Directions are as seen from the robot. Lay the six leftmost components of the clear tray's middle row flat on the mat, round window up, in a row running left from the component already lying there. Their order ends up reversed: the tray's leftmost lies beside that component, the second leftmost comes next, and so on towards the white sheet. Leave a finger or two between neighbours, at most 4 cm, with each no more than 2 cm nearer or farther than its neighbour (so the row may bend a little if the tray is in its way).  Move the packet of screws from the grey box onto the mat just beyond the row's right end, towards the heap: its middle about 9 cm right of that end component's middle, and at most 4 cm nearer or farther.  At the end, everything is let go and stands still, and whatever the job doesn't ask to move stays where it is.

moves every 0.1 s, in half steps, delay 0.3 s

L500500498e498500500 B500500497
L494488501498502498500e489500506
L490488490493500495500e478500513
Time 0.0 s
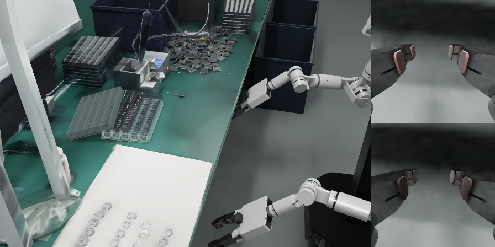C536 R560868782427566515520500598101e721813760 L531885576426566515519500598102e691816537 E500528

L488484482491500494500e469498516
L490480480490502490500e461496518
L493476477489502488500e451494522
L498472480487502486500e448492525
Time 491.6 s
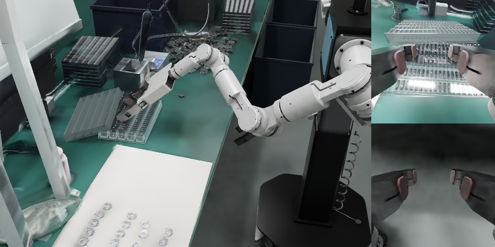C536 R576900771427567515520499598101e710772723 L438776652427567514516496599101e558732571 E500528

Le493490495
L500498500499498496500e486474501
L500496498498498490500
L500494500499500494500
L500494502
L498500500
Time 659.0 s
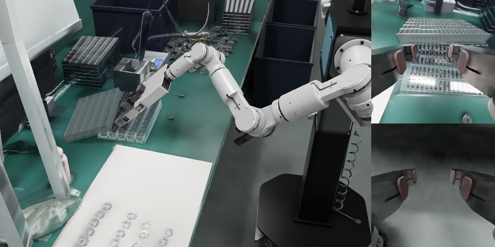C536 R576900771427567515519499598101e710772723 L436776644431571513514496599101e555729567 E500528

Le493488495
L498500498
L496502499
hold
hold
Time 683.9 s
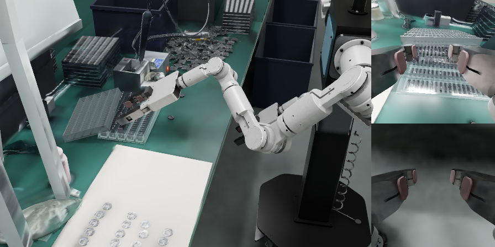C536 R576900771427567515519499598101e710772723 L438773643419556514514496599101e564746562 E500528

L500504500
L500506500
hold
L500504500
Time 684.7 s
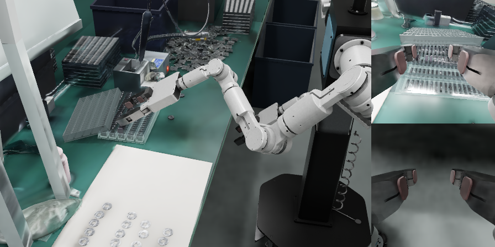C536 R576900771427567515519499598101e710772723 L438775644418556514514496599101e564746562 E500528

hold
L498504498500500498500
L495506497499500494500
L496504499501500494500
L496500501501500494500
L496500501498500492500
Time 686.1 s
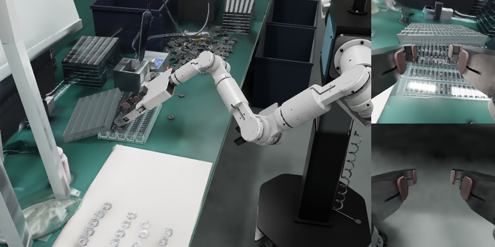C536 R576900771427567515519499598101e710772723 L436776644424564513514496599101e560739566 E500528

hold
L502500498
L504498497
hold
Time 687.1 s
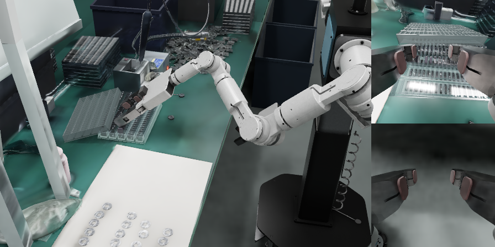C536 R576900771427567515519499598101e710772723 L435776644424564513514496599101e559738565 E500528

L504498499
hold
hold
L498500500
L496502501
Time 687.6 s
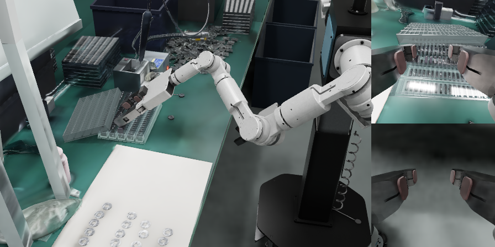C536 R576900771427567515519499598101e710772723 L436776644424564513514496599101e559737565 E500528

hold
hold
hold
hold
hold
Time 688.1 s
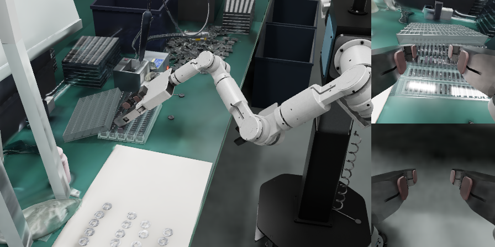C536 R576900771427567515519499598101e710772723 L435776644424564513514496599101e559736565 E500528

hold
L500498500499500494500
L500498500498500488500
L498496500498500492500
L498496500
L498500500
L498502500
hold
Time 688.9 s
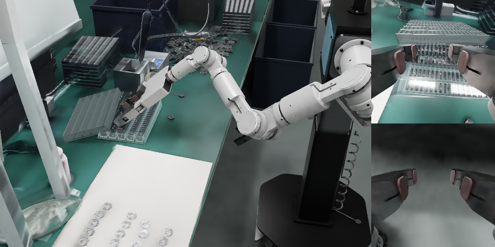C536 R576900771427567515519499598101e710772723 L435776644428568513514496599101e557733567 E500528

Le494494491
L500500500499500496500e487478496
L500496498498500490500
L498496500
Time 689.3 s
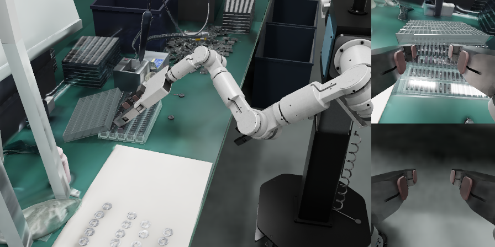C536 R576900771427567515519499598101e710772723 L435776644428569513514496599101e556731567 E500528

L498496500
L498500500
L496502501
hold
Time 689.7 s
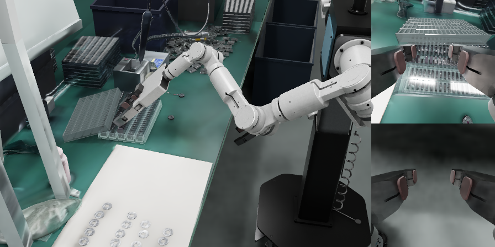C536 R576900771427567515519499598101e710772723 L435776644431571512513496599101e555728568 E500528

hold
L502500500
L502498500
Le493490493
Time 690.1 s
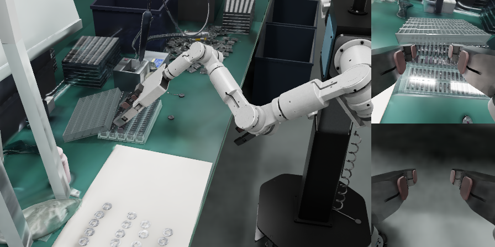C536 R576900771427567515519499598101e710772723 L435776644431571512513496599101e555728567 E500528

Le493490493
L498500498
L498502500
hold
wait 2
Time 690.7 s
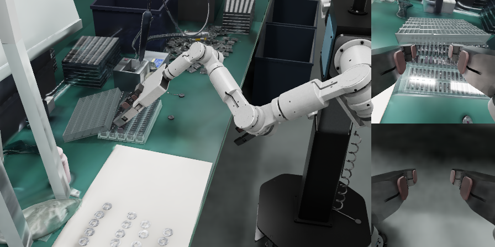C536 R576900771427567515519499598101e710772723 L435776644431571512513496599101e554727567 E500528

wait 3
L500500500
L500498500
L496494501
L492492502
L490488500
L490488502
L490486502
L492484502
L500484492500502512492
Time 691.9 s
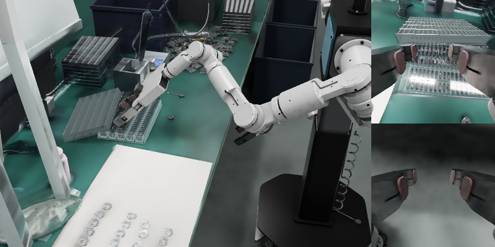C536 R576900771427567515519499598101e710772723 L434775644432572512513496599101e554726567 E500528

L509484484503502524492
L512498487502502518500
L513508483502502518493
L510494478503500526494
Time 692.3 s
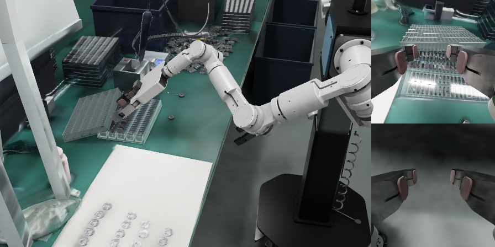C536 R577900771427567515520499598101e710772723 L433771644425565513514496599090e555730564 E500528

L511502484502500518500e542568477
L509508486500502518488e549570482
L509506482500504522487
L509510482499502516500
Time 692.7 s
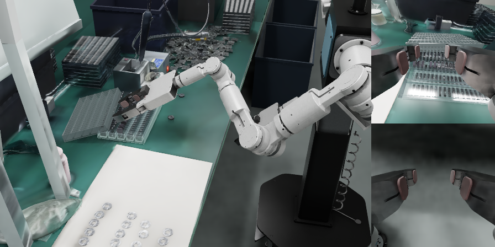C536 R577900771427567515520499598101e710772723 L435771639416553513514498599083e560743554 E500528

L505512485499502515484e545548483
L503508485499502516485e550552486
L503512483499500515500
L504510487498502513505
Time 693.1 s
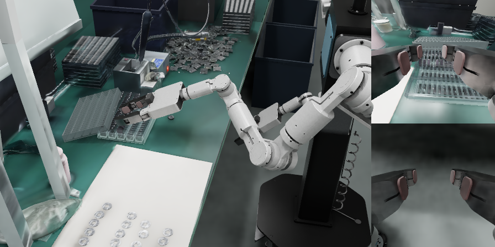C536 R577900771427567515520499598101e710772723 L435769636409539515517500599049e569754549 E500528

L502508491498502509500
L500506492498502509485e533526500
L500506492500502510484e538530498
L502512491500500510500
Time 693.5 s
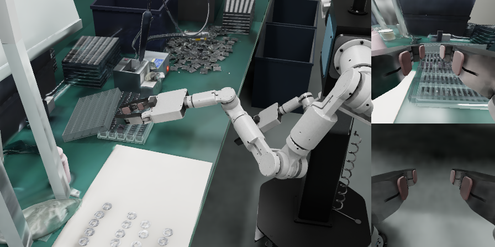C536 R576900771427567515520499598101e710772723 L436770632406530516517501599053e577761545 E500528

L500508492498500509500
L501508494498502509505
L501504496500502508500
L501506496e520512498
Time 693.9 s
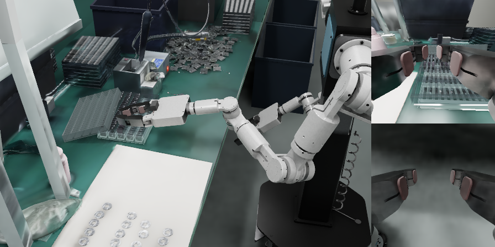C536 R576900771427567515520499598101e710772723 L436771631404523516517503598037e582766544 E500528

L500506498498502502494e517510505
L500508500500500502495
L500508500
L500506502
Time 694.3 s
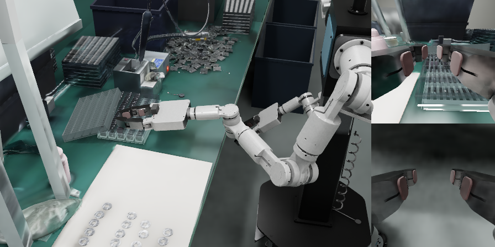C536 R576900771427567515520499598101e710772723 L436771630403519517518504598029e585767542 E500528

L500504500498502500505
L500504500
L500506500
L500506502
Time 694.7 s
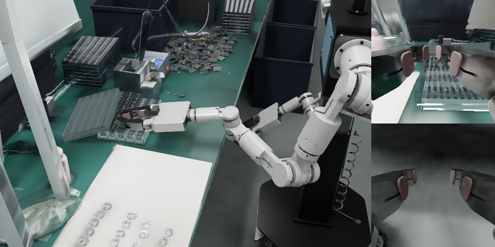C536 R576900771427567515520499598101e710772723 L436773630403518517518504598033e586768542 E500528

L500506502
L500506500500500502505
L500506500500500502505
L500506502
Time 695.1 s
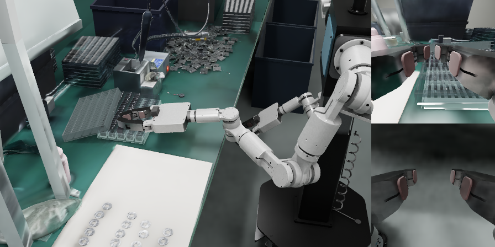C536 R576900771427567515520499598101e710772723 L436774630403518517518505598030e586768542 E500528

hold
hold
L500500502500502500505
hold
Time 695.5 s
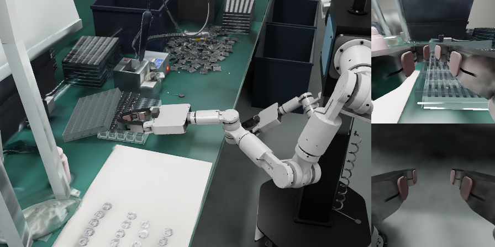C536 R576900771427567515520499598101e710772723 L436774629403517517518505598025e587769542 E500528

hold
hold
hold
L500500502500500500505
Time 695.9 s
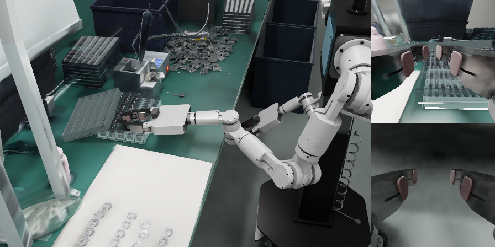C536 R576900771427567515520499598101e710772723 L436775629403517517518505598029e586769541 E500528

L500498500500500500505
hold
hold
hold
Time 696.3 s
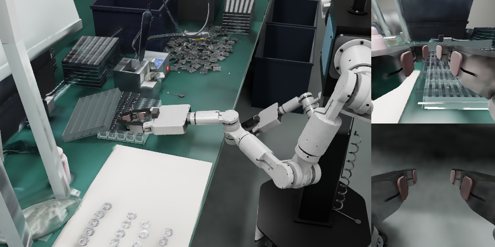C536 R576900771427567515520499598101e710772723 L436775629403517517518505598032e586769541 E500528

L500500502500500500506
L500500500500500500505
hold
hold
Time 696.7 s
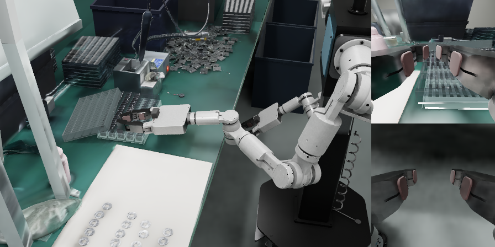C536 R576900771427567515520499598101e710772723 L436775629403517517518505598033e586769541 E500528

hold
L500500500500500500505
L500500500500500500505
hold
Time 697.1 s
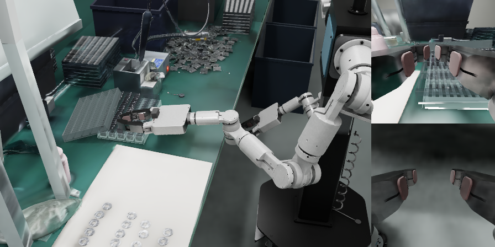C536 R576900771427567515520499598101e710772723 L436775629403517517518505598031e586769541 E500528

hold
hold
L500500500500500500505
L500500500500500500505
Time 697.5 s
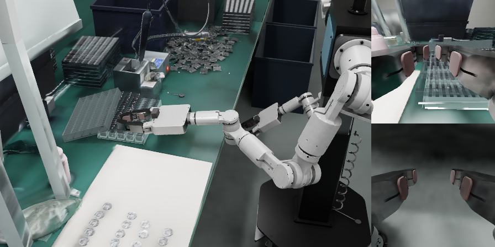C536 R576900771427567515520499598101e710772723 L436775629403517517518505598025e586769541 E500528

hold
hold
hold
L500500500500500500505
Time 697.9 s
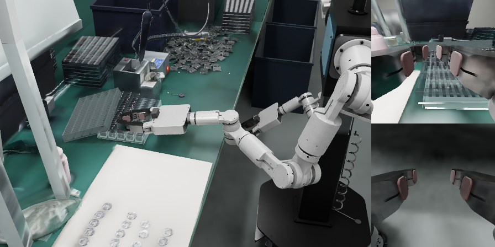C536 R576900771427567515520499598101e710772723 L436775629403517517518505598027e586769541 E500528

L500498500500500500505
hold
hold
hold
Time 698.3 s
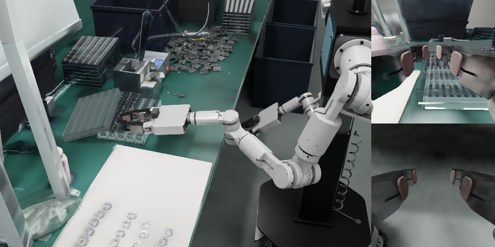C536 R576900771427567515520499598101e710772723 L436775629403517517518505598032e586769541 E500528

L500500500500500500505
hold
hold
hold
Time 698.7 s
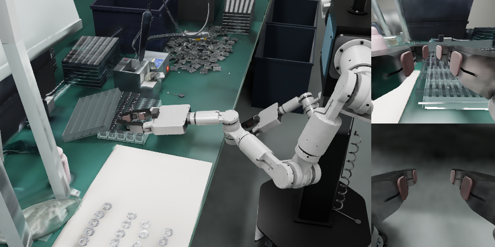C536 R576900771427567515520499598101e710772723 L436775629403517517518505598033e586769541 E500528

hold
L500500500500500500506
hold
hold
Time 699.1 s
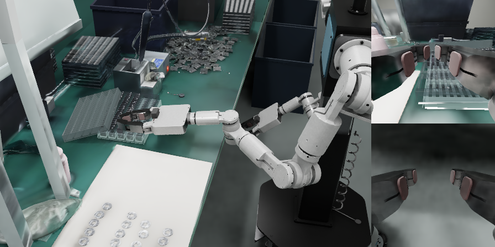C536 R576900771427567515520499598101e710772723 L436775629403517517518505598033e586769541 E500528

hold
hold
L500500500500500500505
hold
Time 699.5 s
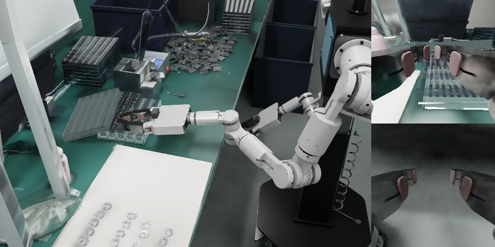C536 R576900771427567515520499598101e710772723 L436775629403517517518505598028e586769541 E500528

hold
hold
hold
L500500500500500500505
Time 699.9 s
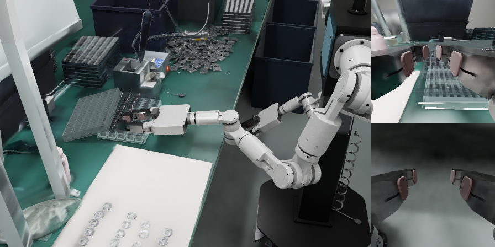C536 R576900771427567515520499598101e710772723 L436775629403517517518505598026e586769541 E500528

hold
hold
L500502502
L501502504
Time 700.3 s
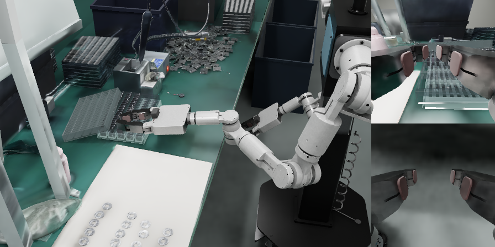C536 R576900771427567515520499598101e710772723 L436775629403517517518505598030e586769541 E500528

L498502502500500500506
L496504501
L498504500
L498504500
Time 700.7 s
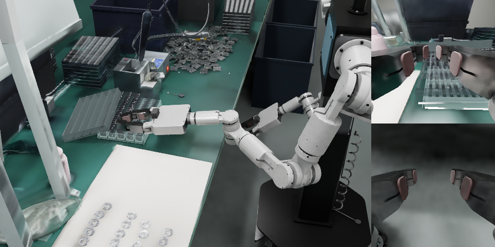C536 R576900771427567515520499598101e710772723 L436775629403517517518505598033e586769541 E500528

L498504500
L500504500500500500506
L500506500
L498504500
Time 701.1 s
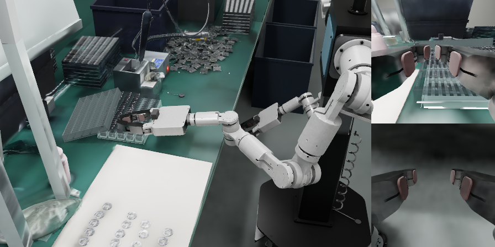C536 R576900771427567515520499598101e710772723 L435776630403517518519505598033e587769541 E500528

L498504500
L500506500
L500506500
hold
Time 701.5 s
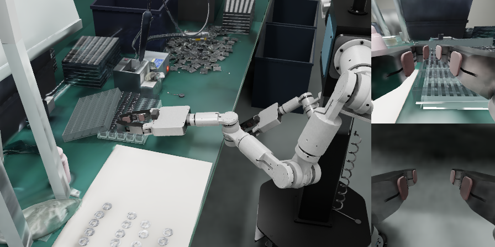C536 R576900771427567515520499598101e710772723 L435777630403517518519505598031e586769541 E500528

L500504500
L500504500
hold
hold
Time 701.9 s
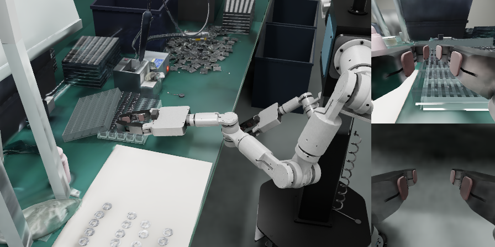C536 R576900771427567515520499598101e710772723 L435777630403516518519505598030e586768541 E500528

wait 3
L500500498
hold
L500500500
L500500500500500500493
L498500500500500500493
hold
